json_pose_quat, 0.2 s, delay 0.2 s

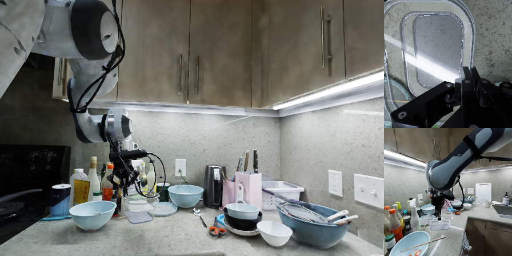R 605 232 166, 9 -10 -99, -80 58 -13, 4. Camera -21 -305 388, 93 37 7, 37 -93 3
{"arm": {"position": [0.605, 0.232, 0.166], "rotation": [0.018, -0.453, 0.889, -0.066], "gripper": 0.004}}

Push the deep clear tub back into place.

{"arm": {"position": [0.626, 0.115, 0.170], "rotation": [0.027, -0.444, 0.893, -0.064], "gripper": 0.000}}
